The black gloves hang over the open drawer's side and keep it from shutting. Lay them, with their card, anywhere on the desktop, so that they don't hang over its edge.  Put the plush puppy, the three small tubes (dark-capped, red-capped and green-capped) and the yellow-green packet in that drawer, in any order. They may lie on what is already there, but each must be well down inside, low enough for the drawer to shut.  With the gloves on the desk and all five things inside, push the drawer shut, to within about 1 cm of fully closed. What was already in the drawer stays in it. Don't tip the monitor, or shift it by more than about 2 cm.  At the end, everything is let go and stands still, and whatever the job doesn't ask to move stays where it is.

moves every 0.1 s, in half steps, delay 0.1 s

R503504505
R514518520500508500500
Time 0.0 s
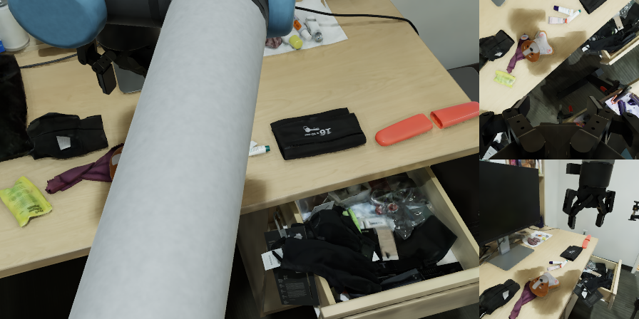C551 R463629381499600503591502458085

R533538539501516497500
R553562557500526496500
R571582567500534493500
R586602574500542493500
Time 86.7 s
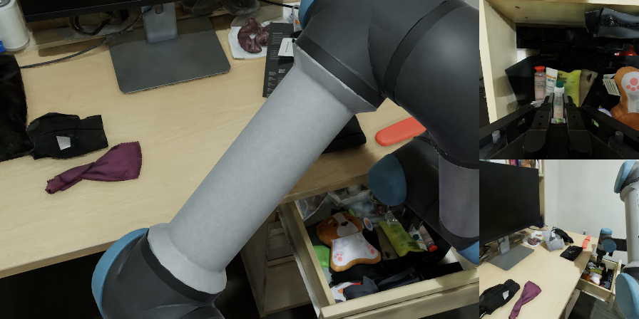C551 R582748410500600500405500470012

R496504498
R499504498
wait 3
R499500498500500500524
R499500498500500500524
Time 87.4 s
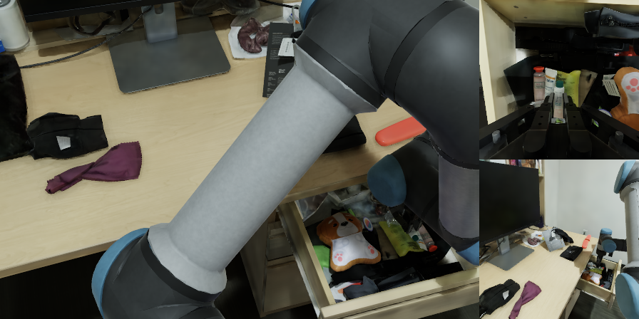C551 R582748410500600500405500470012

R500500500500500500524
R501498502500500500515
R502486499
R501476495
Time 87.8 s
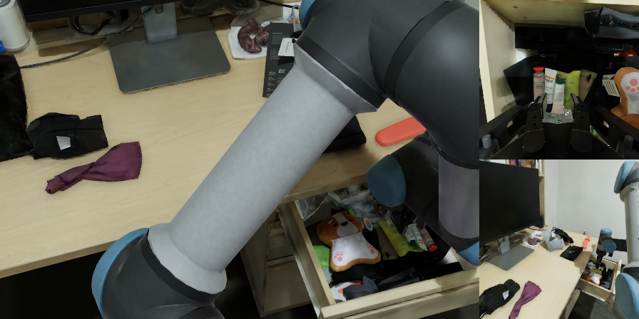C551 R582748410500600500405500470036

R499458479
R497450464
R491438435
R488436414500502500500
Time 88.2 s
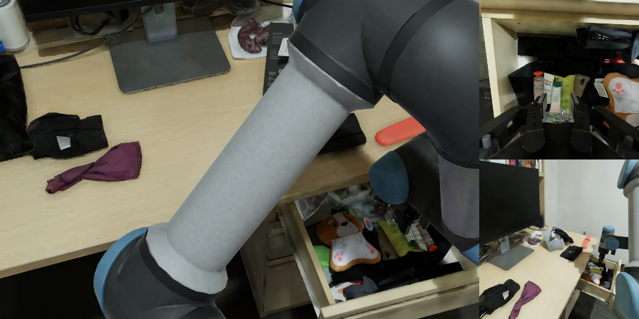C551 R582742405500600500405500470036

R485432402
R485432402500504500500
R485432402
R485432402
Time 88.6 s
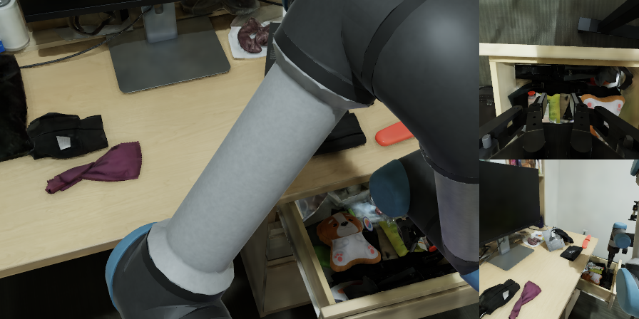C551 R579730388500600499404499472036

R485434402502502499500
R485434402
R484434400502504499500
R483432403
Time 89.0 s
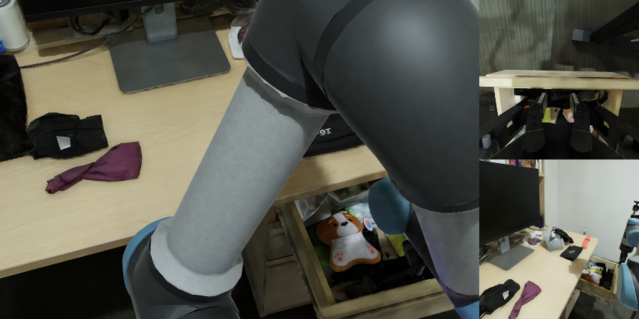C551 R576719370500600500404500473036

R489456439
R496480474
hold
hold
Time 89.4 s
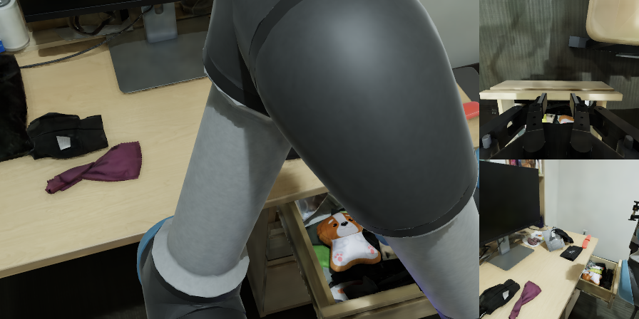C551 R574712359500600500403500474036

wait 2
R500510500498500501464
R503522501498500501464
R504532500499500503465
R505534501501500502481
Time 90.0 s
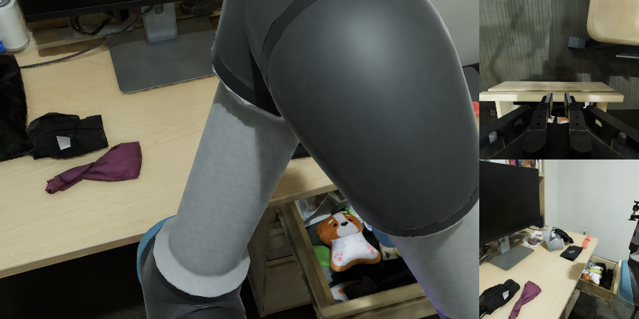C551 R574714359499600499403499474012

R504534500
R505534501498500501500
R504532500
R504524500
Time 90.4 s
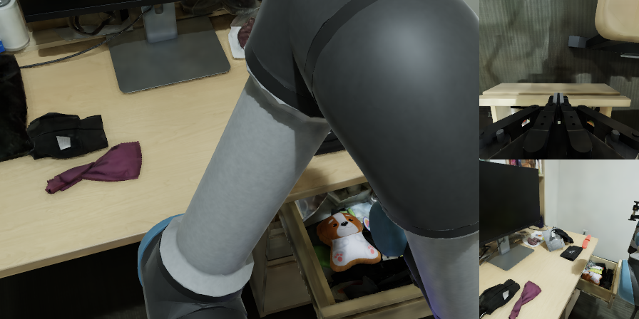C551 R575720359498600499403498474001

R504524500
R503528501499500503499
R504536500
R505534501
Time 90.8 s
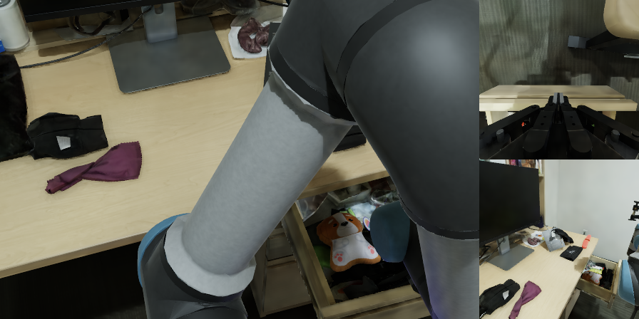C551 R576725359497600499403497474001

R505534501
R505534501499500503499
R505534501
R505524501
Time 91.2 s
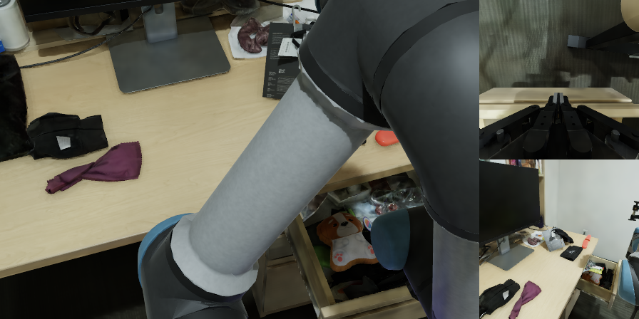C551 R576731359496600499404496474001

R504524502
R504528502
R505534501499500503499
R505534501
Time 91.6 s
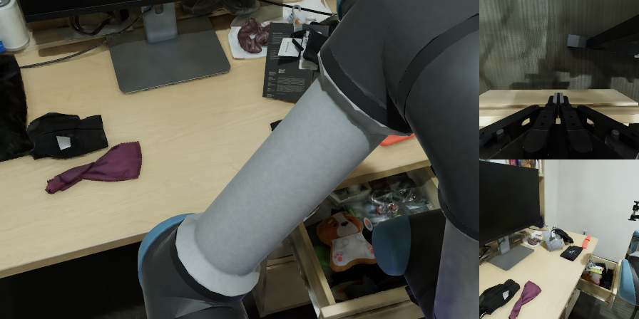C551 R577736359495600498404495474001

R505534501
R504536502
R504534502499500503499
R504526502
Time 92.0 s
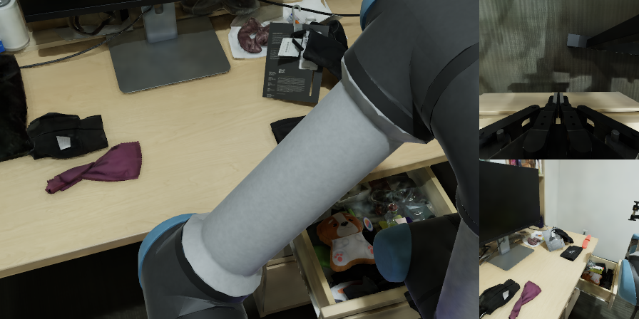C551 R578742360494600498404494474001

R501524506
R499526510499500503499
R499522510
R496514516500500504499
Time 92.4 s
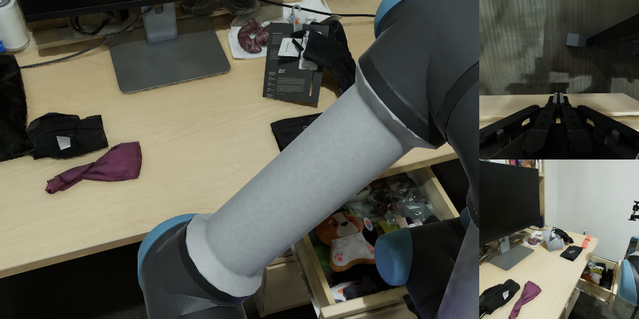C551 R578746360492600498404492474001

R492508526502500503499
R490506534506502506499
R489504537509502507499
R488504535510502508499
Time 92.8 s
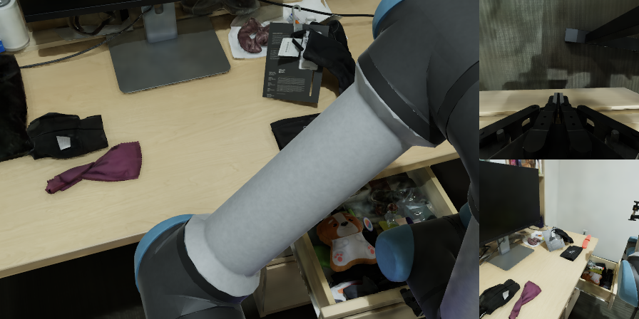C551 R577748365490599500404490475001

R489504537510500508499
R491504536510500508499
R489502537510500508499
R489502537510502508499
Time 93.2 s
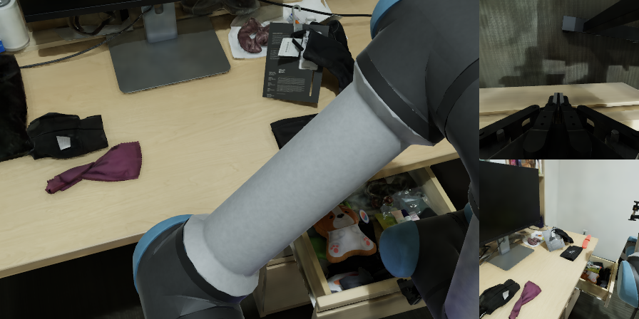C551 R575748371485599506404487475001

R489502537510502508499
R489504537510502508499
R488504535510500508499
R488504535510502508499
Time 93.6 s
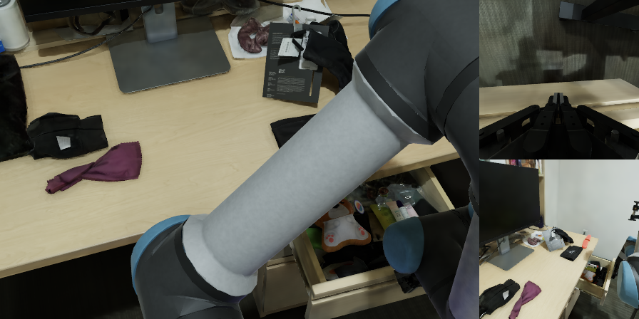C551 R573748377480597512405483475001

R489502537510502508499
R489502537508502509499
R491502528506500506499
R491504528506500506499
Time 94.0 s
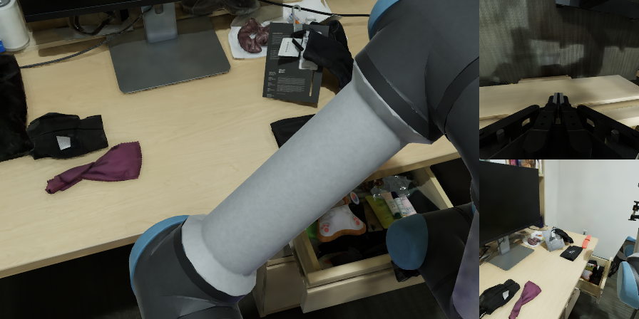C551 R572748382475595517405480475001

R491504531509502507499
R488504538510502508499
R487502536510502508499
R487502536510502508499
